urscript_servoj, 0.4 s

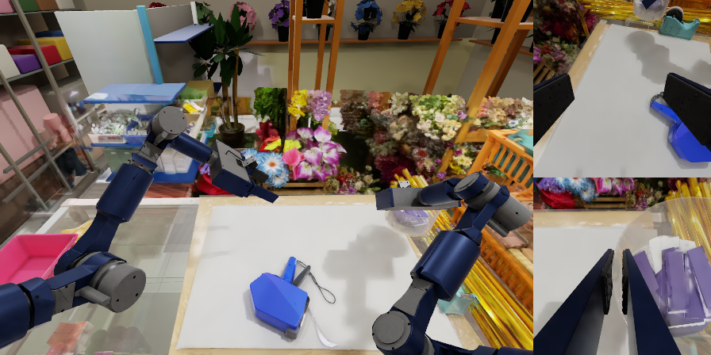R joints -59 121 130 -111 -16 83 -44, 664 -344 158, 66 0 -75, 0 -100 0, 7. L joints -144 -109 103 -63 -37 85 43, 661 11 232, 20 -73 -65, -97 -26 0, 85. Torso joints 646. Base. Camera 111 1 659, 81 2 -58, 1 -100 -2
servoj([-1.0218, 2.1070, 2.2663, -1.9311, -0.2827, 1.4420, -0.7730]) # right
rq_move(235) # right
servoj([-2.5177, -1.9077, 1.7959, -1.0981, -0.6383, 1.4839, 0.7572]) # left
rq_move(2) # left
set_torso([0.646])
set_base([0.000, 0.000, 0.0000])

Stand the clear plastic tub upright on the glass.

servoj([-1.0246, 2.1071, 2.1394, -1.8665, -0.2016, 1.5180, -0.8231]) # right
rq_move(255) # right
rq_move(0) # left
set_base([0.000, 0.000, -0.0005])
